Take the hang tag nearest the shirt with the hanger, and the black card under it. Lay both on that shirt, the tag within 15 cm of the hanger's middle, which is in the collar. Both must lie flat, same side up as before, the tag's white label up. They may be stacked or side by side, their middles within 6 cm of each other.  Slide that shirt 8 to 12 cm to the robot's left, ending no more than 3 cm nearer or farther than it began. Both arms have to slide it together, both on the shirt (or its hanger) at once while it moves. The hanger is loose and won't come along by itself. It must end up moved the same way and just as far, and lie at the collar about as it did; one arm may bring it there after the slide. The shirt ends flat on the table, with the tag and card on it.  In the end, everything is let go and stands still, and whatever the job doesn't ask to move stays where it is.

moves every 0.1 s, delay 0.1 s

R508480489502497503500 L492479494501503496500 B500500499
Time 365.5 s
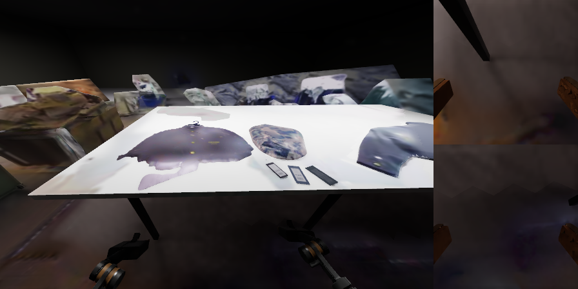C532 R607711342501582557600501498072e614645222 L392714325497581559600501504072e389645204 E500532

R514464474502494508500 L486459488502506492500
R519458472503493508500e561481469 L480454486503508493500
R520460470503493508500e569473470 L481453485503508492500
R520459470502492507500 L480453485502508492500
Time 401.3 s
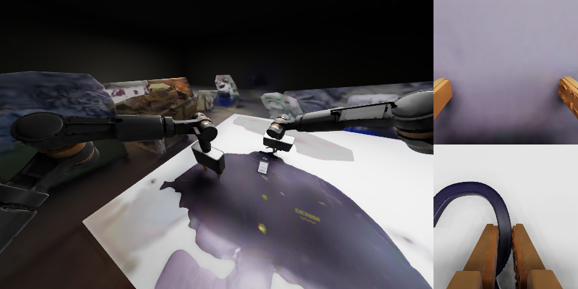C532 R589607405527586543584500446008e595518306 L495606356513598518579500439072e420529304 E500532

R498500500500500500521 L498500501
R499500500500500500513
hold
hold
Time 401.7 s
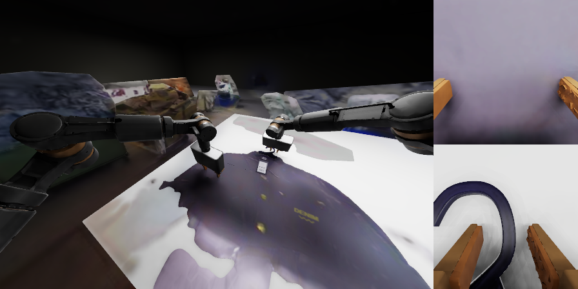C532 R588607405527586544585501447029e594518307 L494606357513598517579500439072e419529304 E500532

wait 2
R499489500 L499490500
R499478500 L499479500
R492465492500499500529 L493464492
R486452484500499500529 L487452483
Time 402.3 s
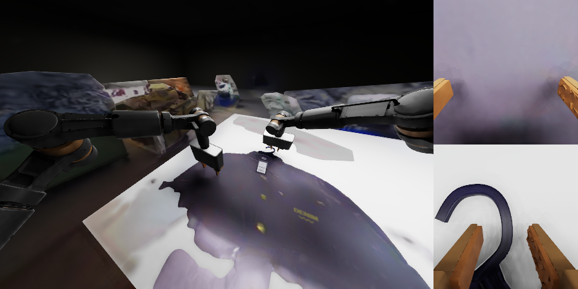C532 R588604404527586543585500447029e594517306 L493602357513598517579500439072e419528304 E500532

R482449479500500500520 L483449479
R480451476501500500508 L481451476
R488473487 L488473487
R496492497 L497491498
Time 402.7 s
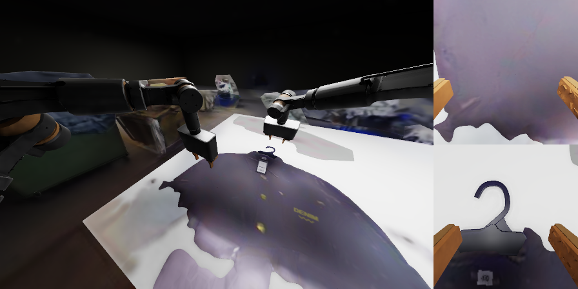C532 R581582395527586543585501447058e594502297 L486581347513598517579500439072e410514299 E500532

hold
hold
hold
hold
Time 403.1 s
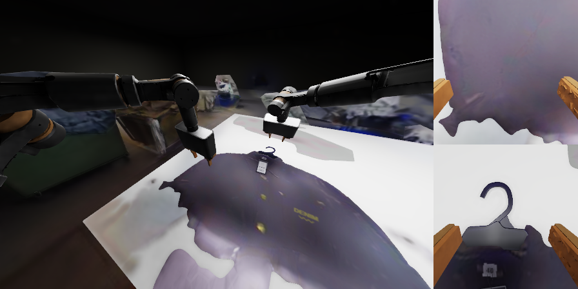C532 R580580395527586544585501447058e593501296 L485580347513598518580500439072e408513299 E500532

hold
hold
hold
hold
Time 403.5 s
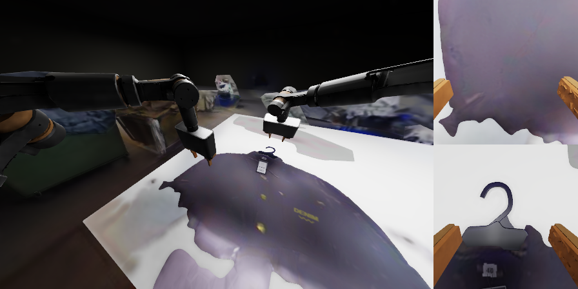C532 R580580395527586544585501447058e593501296 L485580347513598518580500439072e408513299 E500532

hold
hold
hold
hold
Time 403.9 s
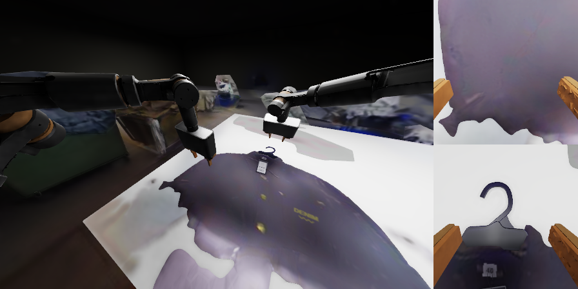C532 R580580395527586544585501447058e593501296 L485580347513598518580500439072e408513299 E500532

hold
hold
hold
hold
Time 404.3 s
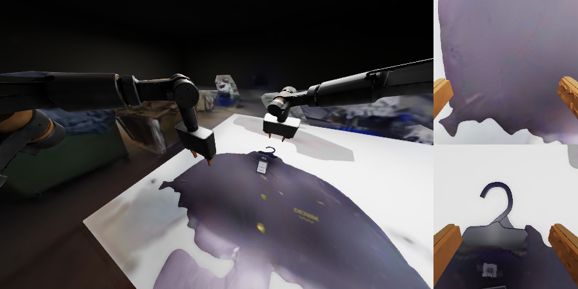C532 R580580395527586544585501447058e593501296 L485580347513598518580500439072e408513299 E500532

done
